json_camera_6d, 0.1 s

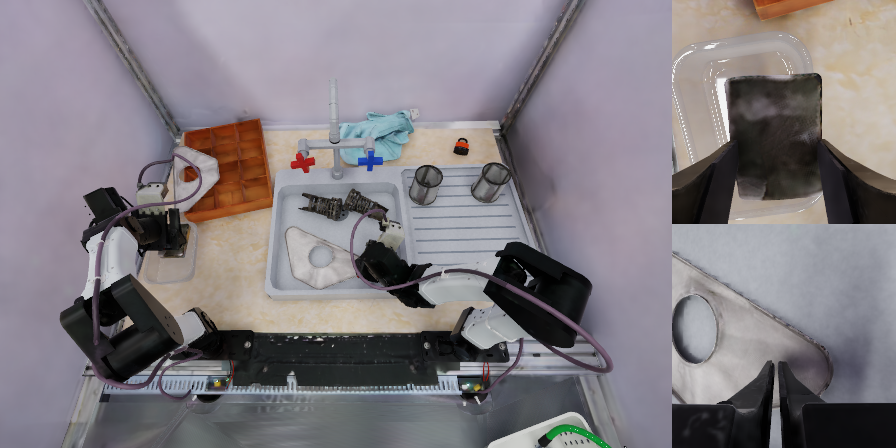R 60 104 884, -34 -31 89, 88 22 41, 6. L -429 39 849, 4 -12 99, 100 1 -4, 57. Camera 855, -3 -49 -87
{"right": {"position": [0.060, 0.104, 0.884], "rotation": [0.327, -0.923, -0.200, 0.883, 0.224, 0.413], "gripper": 0.006}, "left": {"position": [-0.429, 0.039, 0.849], "rotation": [0.008, -0.993, -0.117, 0.999, 0.012, -0.035], "gripper": 0.057}}

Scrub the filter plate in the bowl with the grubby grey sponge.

{"right": {"position": [0.079, 0.124, 0.895], "rotation": [0.287, -0.941, -0.181, 0.910, 0.208, 0.358], "gripper": 0.006}, "left": {"position": [-0.354, 0.022, 0.827], "rotation": [0.205, -0.967, -0.151, 0.963, 0.227, -0.143], "gripper": 0.046}}
